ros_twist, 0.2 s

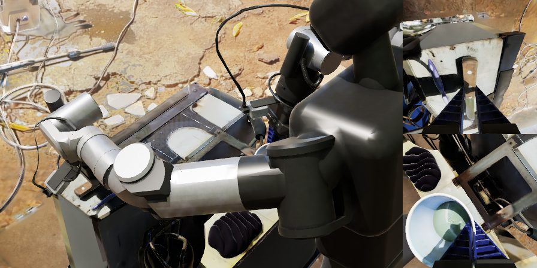R 268 -72 75, 10 41 -91, 88 -46 -11, 5. L 546 255 24, 19 -21 -96, 98 0 20, 21. Camera -329 793 1063, 51 -54 -67, -72 -69 0

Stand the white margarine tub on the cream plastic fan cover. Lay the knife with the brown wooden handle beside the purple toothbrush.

right_twist: {linear: {x: 0.000, y: -0.002, z: -0.010}, angular: {x: 0.00, y: 0.00, z: 0.00}}
right_gripper: {position: 0.000}
left_twist: {linear: {x: 0.003, y: -0.001, z: -0.021}, angular: {x: 0.00, y: 0.00, z: 0.00}}
left_gripper: {position: 0.000}
